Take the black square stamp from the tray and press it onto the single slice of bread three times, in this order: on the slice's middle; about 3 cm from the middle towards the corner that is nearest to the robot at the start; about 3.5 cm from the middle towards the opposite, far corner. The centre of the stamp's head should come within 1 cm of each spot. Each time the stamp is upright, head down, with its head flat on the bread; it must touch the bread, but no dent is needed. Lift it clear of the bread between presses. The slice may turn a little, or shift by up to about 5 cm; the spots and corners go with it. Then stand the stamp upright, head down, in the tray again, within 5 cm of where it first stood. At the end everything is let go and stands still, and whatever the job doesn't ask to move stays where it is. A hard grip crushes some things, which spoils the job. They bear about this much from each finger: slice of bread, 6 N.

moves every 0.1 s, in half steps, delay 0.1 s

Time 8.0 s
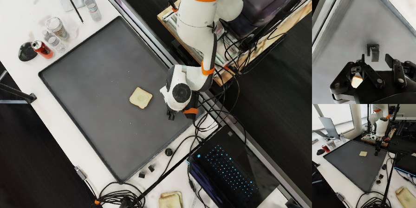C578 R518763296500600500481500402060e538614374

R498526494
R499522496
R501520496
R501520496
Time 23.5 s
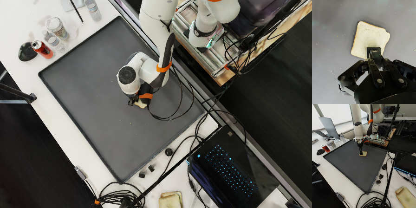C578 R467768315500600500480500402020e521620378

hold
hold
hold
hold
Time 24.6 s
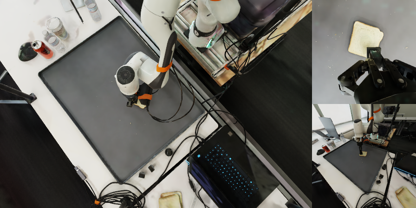C578 R467760311499600499481499402020e524618379

R619460488
R594480502503504497490
R590490503503506497490
R589490497504508499490
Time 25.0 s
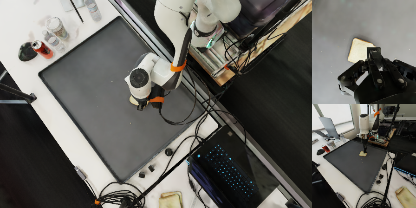C578 R481755306499600499484499401020e532614380

R597490490502508499490
R581488493502506499490
R583488490500506500490
R585488490501508502490
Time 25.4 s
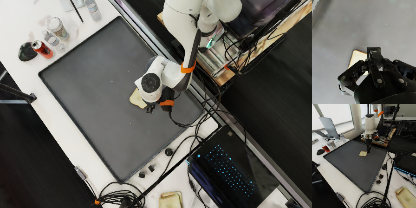C578 R492755303501600500484500401020e536613380

R594488485501508502490
R575488493501506502490
R575502493501506502490
R571516494499506502490
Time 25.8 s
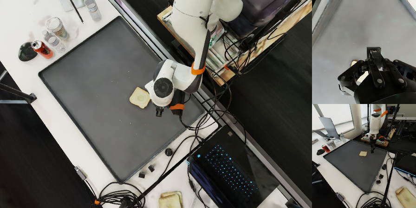C578 R504755299501600500484501401020e539612378

R572526491499506502490
R559524495501506502490
R543534498
R525540501
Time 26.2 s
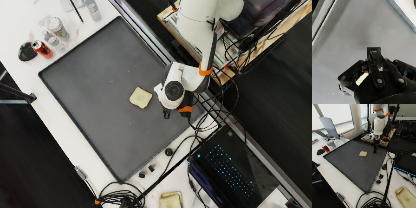C578 R513758297501600500483500401020e540612376

R514544504
R510544505
R507538504
R507524502
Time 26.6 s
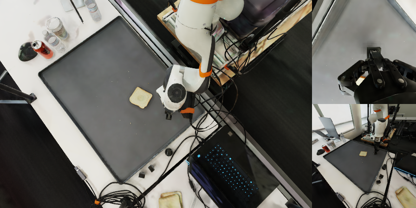C578 R515764297501600500483501401020e538615373

R504518501
R502514499
R499516498
R501518498
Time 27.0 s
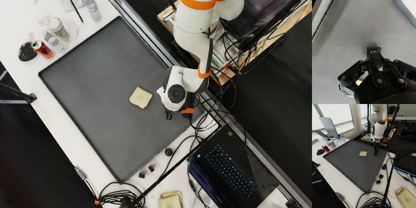C578 R515768297501600501483501401020e536616371

R501518498
R501514498
R501508498
hold
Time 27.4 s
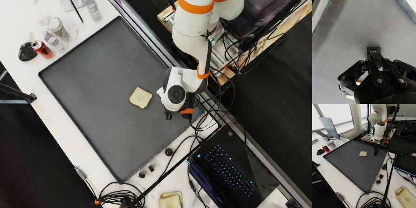C578 R515770297501600501483501401020e535617370

hold
hold
R502500499499504502540
R502500499498502501540
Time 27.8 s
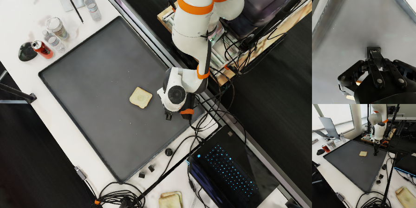C578 R515770297500600500482501402020e535618369

R501500502500502500539
R501500504500500500529
R501474504500500500540
R501450504500500500538
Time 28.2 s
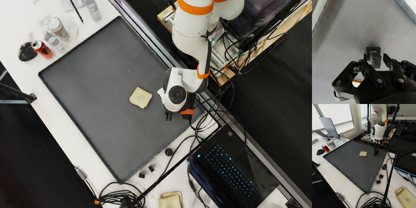C578 R515770296500600500481500402055e536617370

R501408504500500500529
R504372507502500499519
R504346515504498499509
R504334522
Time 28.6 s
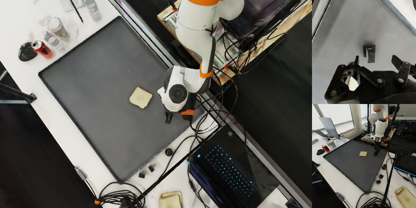C578 R515761294500600498479498402089e540614374

R505376526504494499500
R506424527504494499500
R510468526503494497500
R510494528505496494500
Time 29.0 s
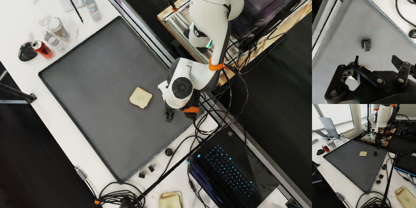C578 R514743293497600498479498402089e549608384

R512502526504496493500
R508500521505496494500
R506496515503496495500
R505492509
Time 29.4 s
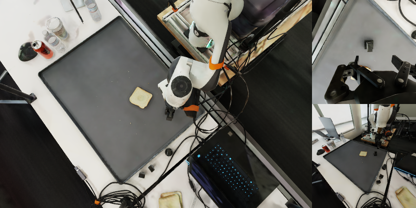C578 R515744296499600499480499402089e550607385

R504492505
R501492504
R501496502
hold
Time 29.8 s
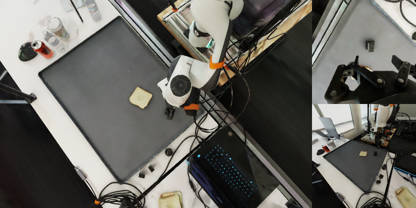C578 R516743297500600500481500402089e550607385

hold
hold
hold
hold
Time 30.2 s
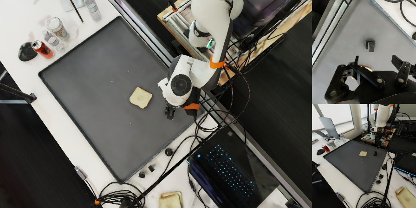C578 R516742297500600500481500402089e551607386

hold
hold
hold
hold
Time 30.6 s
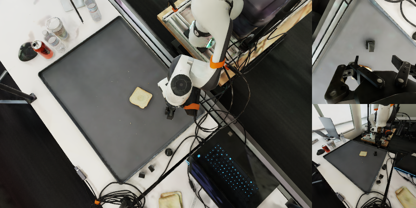C578 R516742297500600500481500402089e551607386

hold
hold
hold
hold
